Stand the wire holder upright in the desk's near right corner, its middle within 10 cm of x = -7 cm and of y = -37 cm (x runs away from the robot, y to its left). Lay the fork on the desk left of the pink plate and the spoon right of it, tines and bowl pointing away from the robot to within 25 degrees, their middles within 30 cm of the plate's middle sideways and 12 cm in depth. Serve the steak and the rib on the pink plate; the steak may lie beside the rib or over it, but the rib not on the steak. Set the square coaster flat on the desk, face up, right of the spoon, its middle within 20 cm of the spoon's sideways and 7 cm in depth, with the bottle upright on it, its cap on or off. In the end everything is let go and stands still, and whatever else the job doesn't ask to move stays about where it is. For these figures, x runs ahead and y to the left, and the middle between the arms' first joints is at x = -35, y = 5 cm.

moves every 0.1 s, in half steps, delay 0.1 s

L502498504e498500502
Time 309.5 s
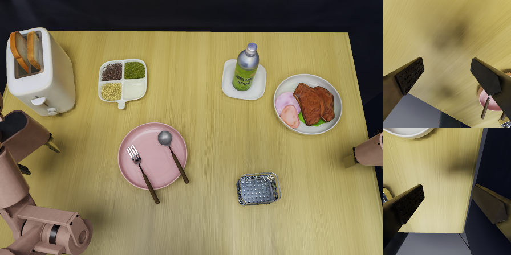C569 R603674287500600504600501495082e621641240 L395675296498600501577501564082e417643252

R498498504 L511496517504504500500e496498504
R498498504 L522490537508510498500e494494508
R498498504 L533484552510514498500e489490513
L543480562512516497500e485486517
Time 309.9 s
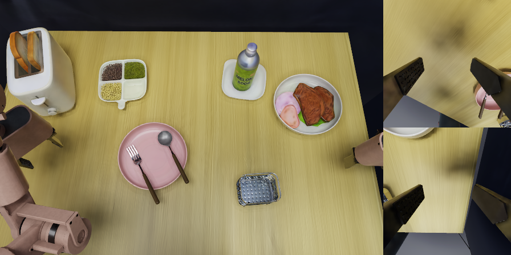C569 R603674287500600504600501495082e621641240 L398674301499600504579498561082e416642253

L555478567512518495500e483484519
L569476567512520493500e479480523
L581476560510522494500e477478525
L589480550506522494500e475474525
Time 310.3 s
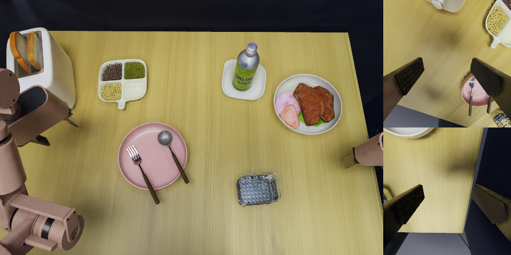C569 R603674287500600504600501495082e621641240 L411669314503599513585491551082e412638257

L596484537502522492500e475470527
L599490521498520490500e473468527
L598496501492518490500e473468525
L593504483486516491500e475466525
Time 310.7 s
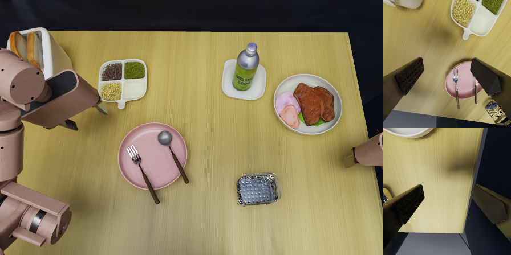C569 R603674287500600504600501495082e621641240 L433666321512599510591485539082e406631263

L585510470482512491500e475466523
L574514456478506493500e475466521
L563516445476502495500e477468519
L551518439474500497500e479468517
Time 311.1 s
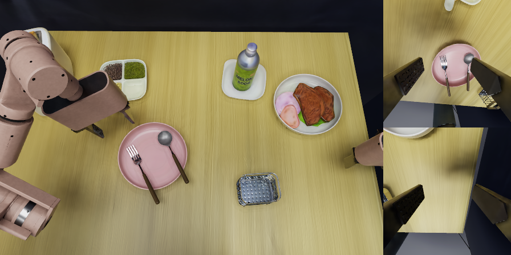C569 R603674287500600504600501495082e621641240 L448669314517598496592485537082e402625268

L539518438474496499500e481470517
L529514440474494501500e483472515
L523512445474494501500e487474513
L518508451478492501500e488480509
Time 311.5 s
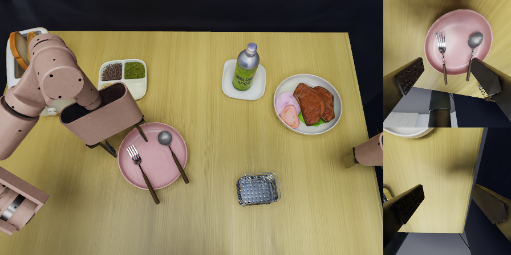C569 R603674287500600504600501495082e621641240 L455672302518596478590493543082e398620271

L512506459482492501500e488486507
L506504470486494501500e492488504
L505502482492496500500e496494502
L504502492e500498502
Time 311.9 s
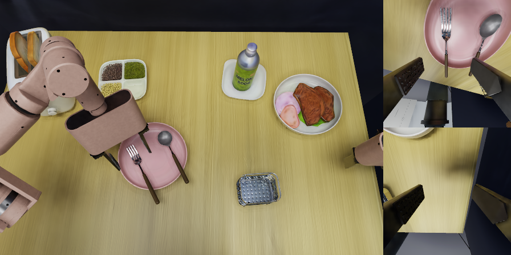C569 R603674287500600504600501495082e621641240 L457674295519593468587499549082e396616272

L504500496
L504500496
L504500496
L504500496
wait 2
R484496497498498500500 L504518494500502500473
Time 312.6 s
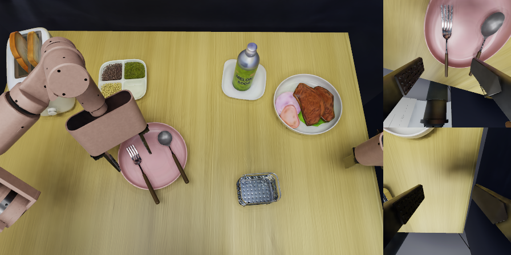C569 R603674287500600504600501495082e621641240 L457674294519593468587500549082e396617272

R464490494494498500500 L505536488500502500473
R433482487490496501500 L505546482500502500462
R409476483488492501500e456472536 L505546482500502500470
R391476481486490499500e446468539 L501528490500502500487
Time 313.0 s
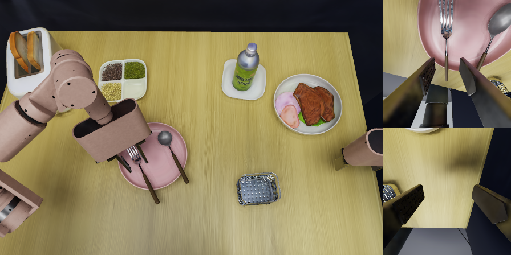C569 R594671285499600499600501496082e614639244 L459681291519593468588499548037e396620270

R387478482486488499500 L500508496
R379484480486488501485
R377492478484490499485
R385498478484492499482e423472520
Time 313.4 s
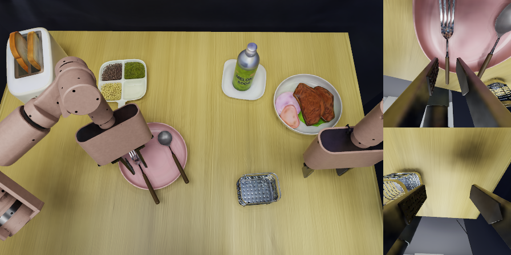C569 R567668280501599486600500504069e598633251 L459683290518593468588499548029e396622270

R393500479486492501486e433472515
R421502486490492501488
R441500489494494498492
R472500495
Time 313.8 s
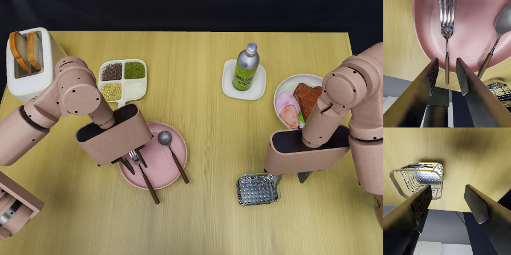C569 R552668277502598478600500508053e587629254 L459683290518593468588499548029e396622270

R490500499e502492504
Re510496503
hold
hold
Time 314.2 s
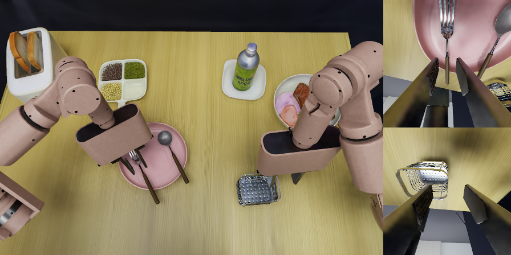C569 R549668277503597478600499509051e585628254 L459683290518593468588499548029e396623269

hold
R500516496498506500495 L504518494
R500530492498510500495 L505538490
R499540490500508500500 L505540488
R499544490500506500500 L503534488
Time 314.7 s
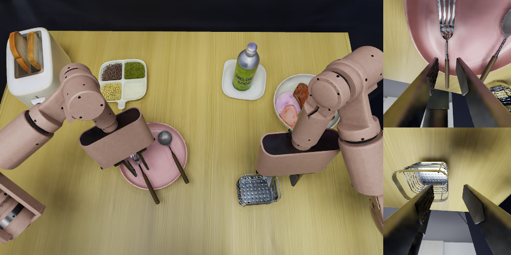C569 R549672276502597477600499505048e586630253 L459687289518593468588499548029e396625268

R501542490e525520489 L503528490
R501538490e530514491 L505526490
R504522494500500500460 L504516494498500500471
R502506500500500500460 L502506498498500500471
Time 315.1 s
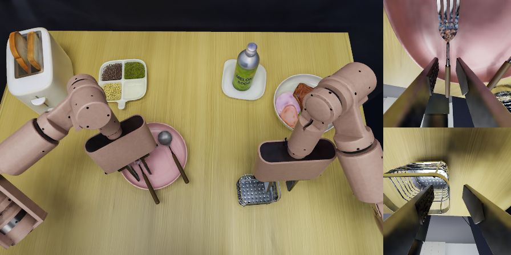C569 R549680274501597477600499502035e589634251 L460693287518593467588499548019e396628267

R500500500500500500477 L500500500500500500492
R500500500500500500491 L500500500500500500492
L500500500500500500492
hold
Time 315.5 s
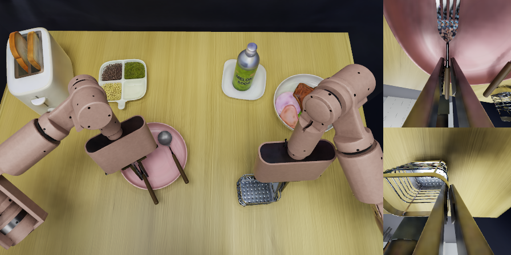C569 R549680274501597477600499502003e589635250 L460694287518593467588500548009e396628267

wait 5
L500476504
L500452508
R502488496 L501442512
R504476494 L501440512
R504470492e517482513 L500464508
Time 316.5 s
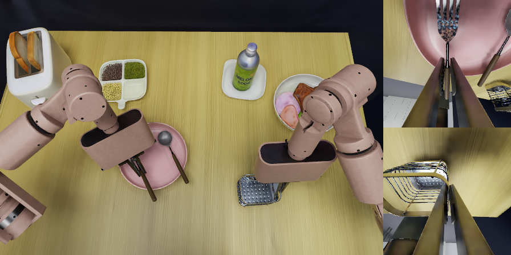C569 R549679273501597477600499502003e590634250 L460685289518593467588500548009e396624269

R504470494e519478515 L502488504
R504482498
R502494500
hold
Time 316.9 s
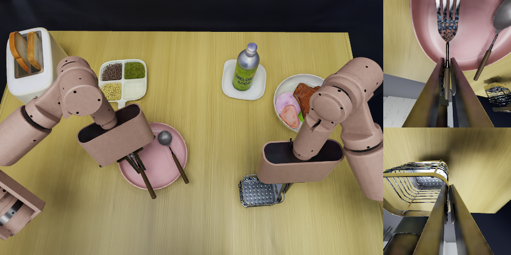C569 R550675273501597477600499502003e592632252 L460682290518593468588499548009e396622270

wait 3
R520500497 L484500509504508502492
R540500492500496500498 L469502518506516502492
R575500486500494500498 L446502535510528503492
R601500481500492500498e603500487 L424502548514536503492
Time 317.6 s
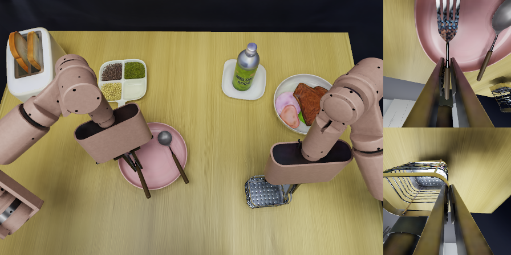C569 R556674272501597478600499504003e597632252 L456682292515594469592498539009e395620270

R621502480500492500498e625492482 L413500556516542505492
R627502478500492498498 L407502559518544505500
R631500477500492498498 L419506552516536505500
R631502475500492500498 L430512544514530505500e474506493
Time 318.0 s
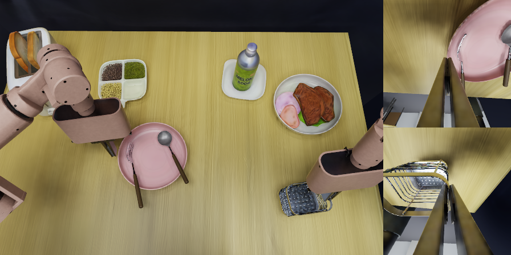C569 R579674267503598478599500511003e618632248 L439682303503597477600498507000e390615272

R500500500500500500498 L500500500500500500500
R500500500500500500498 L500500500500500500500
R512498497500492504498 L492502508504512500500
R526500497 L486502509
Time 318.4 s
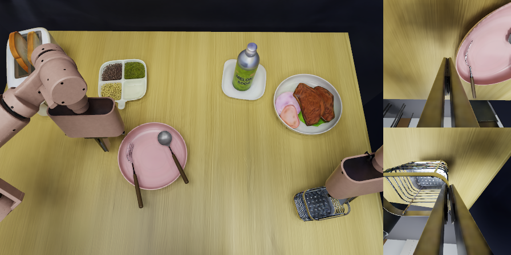C569 R587674265503597478599501515003e626631244 L434683306501598481600499498000e388616272

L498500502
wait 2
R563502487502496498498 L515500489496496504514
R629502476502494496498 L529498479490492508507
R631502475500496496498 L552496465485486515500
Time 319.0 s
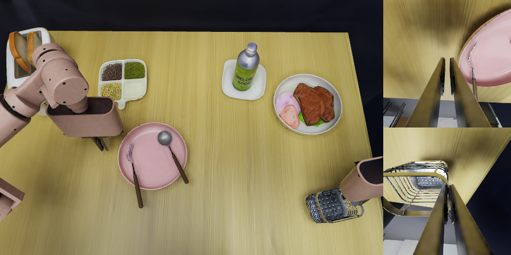C569 R601674263504598478598500518003e636629239 L436683304498598478600503502008e393615272

R601500481500496498498e597452447 L566496457481482519500
R559514487e570458460 L576494452481482519513e616486500
R538526492 L576492452481480519513e620478494
R514530497 L564494459483486515509
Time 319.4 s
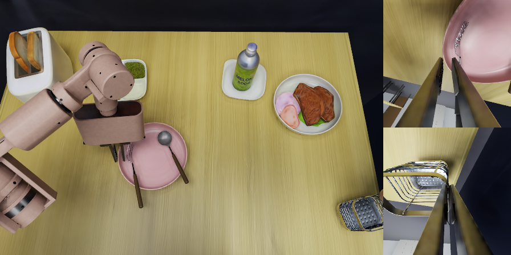C569 R615677260505598479598499520003e651624230 L449683295488592464597519515018e411612273

R506526498 L549494470489490511500
R500514498498500500540 L525496487494494504500
R500504498498500500540e506490500 L510498496
R500502500500500500520e508490500
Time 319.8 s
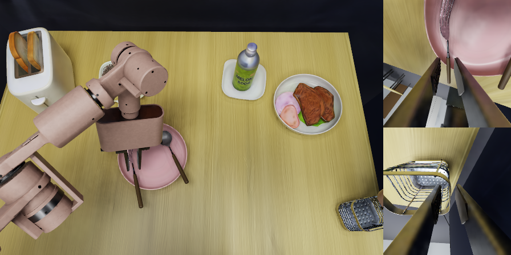C569 R615681259505597477598500521041e652624229 L455682291486590458595524518022e423608272

hold
hold
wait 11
R500476504 L498520494
R500452508 L497538486
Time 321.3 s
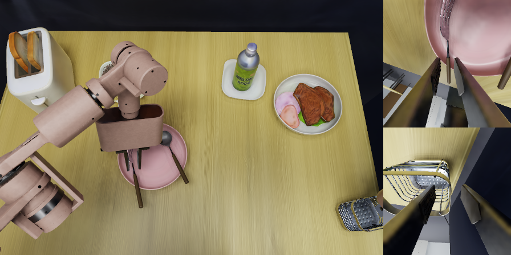C569 R616679260505597477598499520042e652622230 L455683291486590458595523518022e422609272

R499438524506498502500 L495540482
R498434536512496503500 L495532484
R497454566526494507500e522456503 L495528488
R497476590541490510500e533466482 L493526488
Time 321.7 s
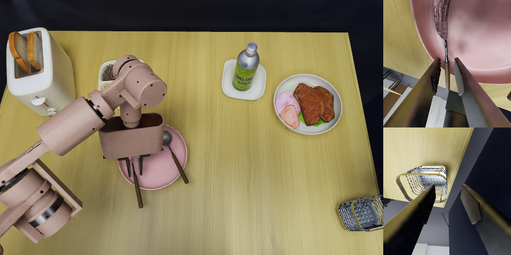C569 R615669266504599484598500522042e653618232 L454689288486590458595523519022e420614271

R493488608549490512500 L496516492500500502478
R486492619553488513500 L498506498500500502478
R472508622551488513511 L500500500500500500492
R462518624549490514511 L500500500500500500492
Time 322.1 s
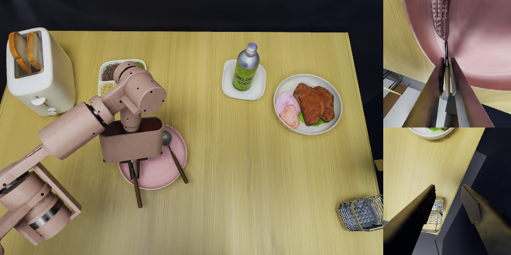C569 R611666293493597525595499531049e658617227 L454692287486589458595524519009e419616270

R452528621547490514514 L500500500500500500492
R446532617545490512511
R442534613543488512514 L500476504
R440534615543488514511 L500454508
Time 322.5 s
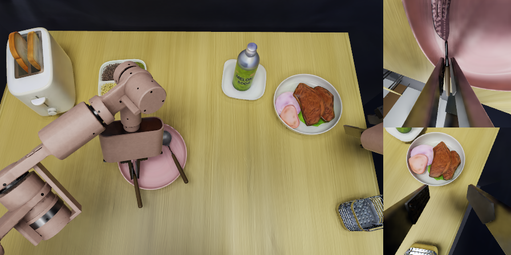C569 R600672319481582554592495539070e655627222 L453691287485589458595524519009e419615271

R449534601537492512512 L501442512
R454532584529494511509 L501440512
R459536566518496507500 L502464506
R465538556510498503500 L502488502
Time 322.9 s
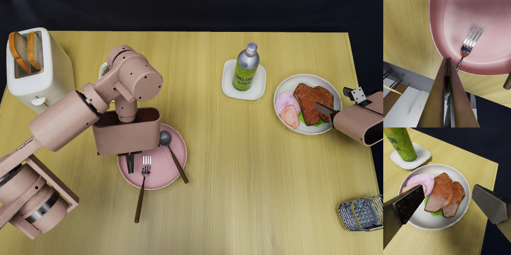C569 R592677337473567569590493542082e649636220 L453681289485590458595524519000e419611272

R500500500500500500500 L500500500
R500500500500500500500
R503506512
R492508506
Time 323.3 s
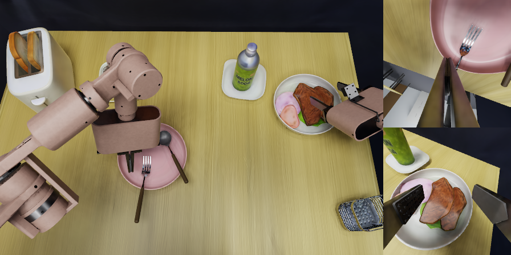C569 R590679341473565571590492543082e646639221 L453680289485590458595524519000e419610272

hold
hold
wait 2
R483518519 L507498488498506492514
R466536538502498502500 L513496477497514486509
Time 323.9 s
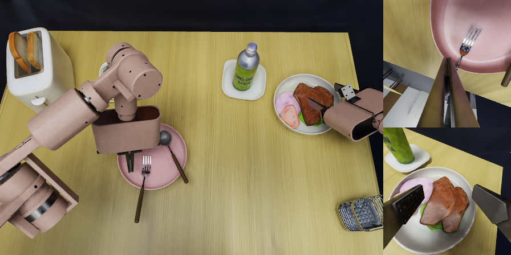C569 R589681342472565571590492543082e644640222 L454680289486590458596523518004e419611272

R471524527 L520496461495522476514
R488506507 L526496451493526470511
R500498500 L522498457495522474512
R500500500 L516500467495518480507
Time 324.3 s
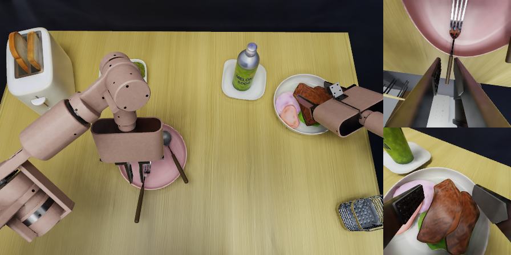C569 R585685346471565571590492544082e639642224 L459679281495590456600507502023e414617271

L507500482498508490500
L502500494e490498502
Le492494504
hold
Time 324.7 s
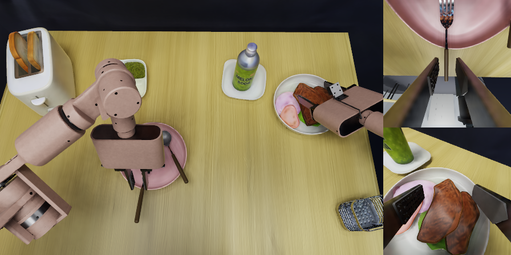C569 R585685346471565571590492544082e639642224 L461679277499589455600500496028e411620270

hold
hold
R496510506 L498520490
R493518512 L497538482
R489522517500502500500 L497540480
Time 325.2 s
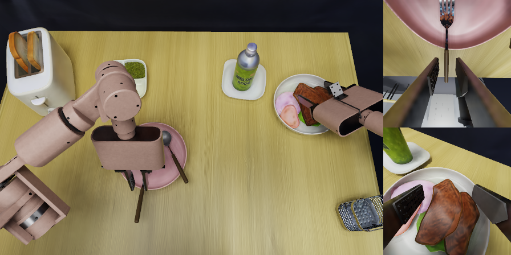C569 R585686347471564571590492543082e639643225 L461681276499589455600500496028e410621269

R487522517 L497534484
R490512508 L497528486
R496504502 L497526486
L499516490500502500472
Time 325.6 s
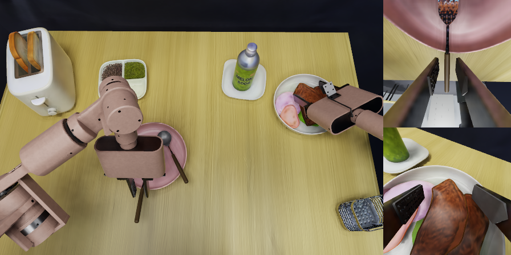C569 R583690349472564571590492543082e635644226 L460688273499589455600500496028e409626267

L500506496500502500472
L500502500500500500491
L500500500500500500491
L500500500500500500491
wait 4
L500478504
L500458508
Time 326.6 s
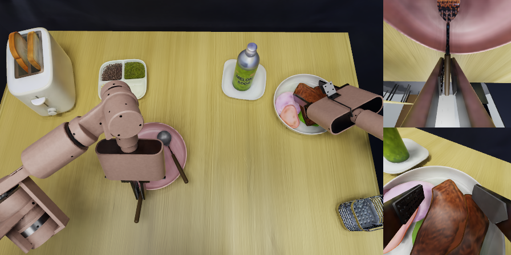C569 R583690349472564571590492543082e635644226 L460689272498589455600500496010e409627267

L501448512
L501448512
L500470506
L500490502
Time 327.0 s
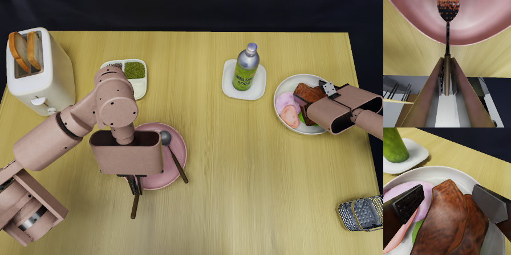C569 R583690349472564571590492543082e635644226 L460679275498589455600500496010e409623269

hold
hold
R498510500 L485502515504500500491
R494522498 L469502530508500500491
R494524498 L445504555516500499491
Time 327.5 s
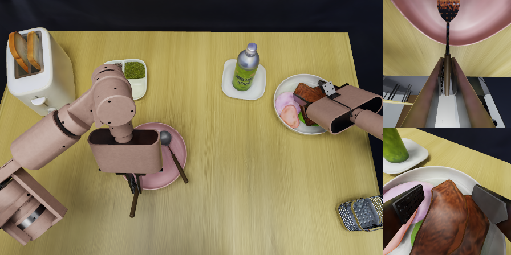C569 R583691350472564572590492543082e635644226 L457679277498590457600500495010e406622270

R498522498 L426506574522500499491
R500512498498500500482 L410508587526500501491
R500506498498500500482 L404508591526500501491
R500502500500500500492 L416512580524498501491
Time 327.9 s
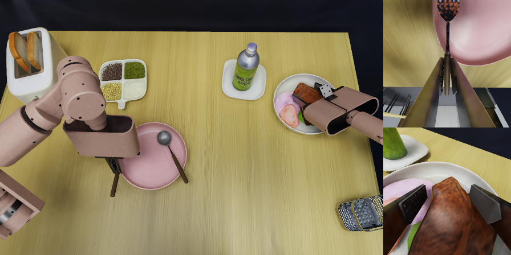C569 R583693350472564572590492543072e634645226 L443681291498596471600500494010e395621270

R500502500500500500493 L429518568522498499491
R500488498500500500493 L454540542518500499491
R500472498500500500493 L473564521514498499491
R500456500 L490564506510500499491
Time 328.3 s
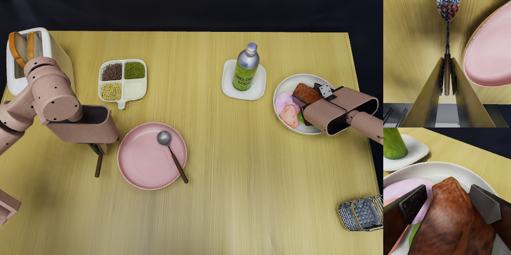C569 R582692349472564571590492543072e634645226 L431686304500599486600500495010e384622268

R502446502 L496556500506500500491
R502446504 L498542498
R502450502 L498530498e507526486
R502470502 L500514498500500502516e510518492
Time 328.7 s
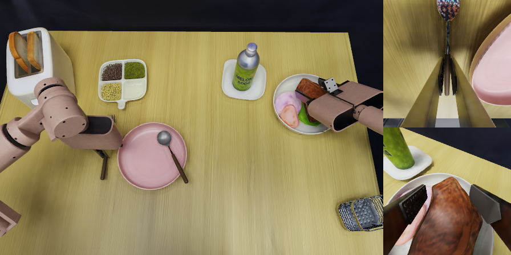C569 R582683349471565571590493543071e636642228 L431696304500600490600499495010e382628265

R500490502 L502506498500500500516
L500502500500500500508
hold
hold
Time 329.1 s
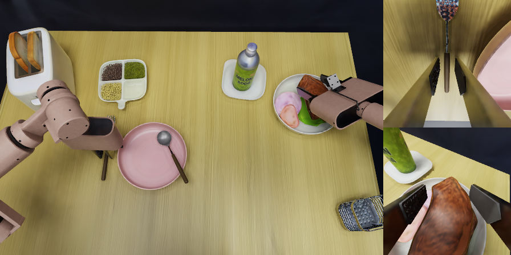C569 R582680349472564571590492543071e637641229 L430698304499600490600500495025e383629264

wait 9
L500480500
L500462500
L510440499500498498500
L520426501498494498500
L548442502494486496500
